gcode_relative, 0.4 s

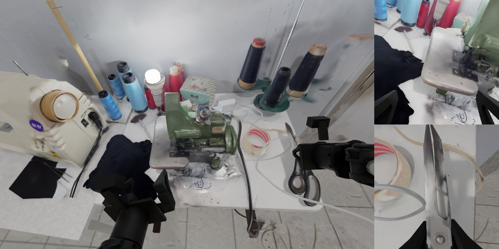R 531 -69 78, 57 4 -82, 7 -100 -1, 26. L 407 364 175, 92 0 -38, 12 -95 29, 89. Camera 269 240 565, 61 7 -79, 4 -100 -6

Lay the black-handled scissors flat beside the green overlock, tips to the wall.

T1 G91 G1 X0.8 Y-2.4 Z-8.5 A-0.5 B1.1 C-0.6 S0.0
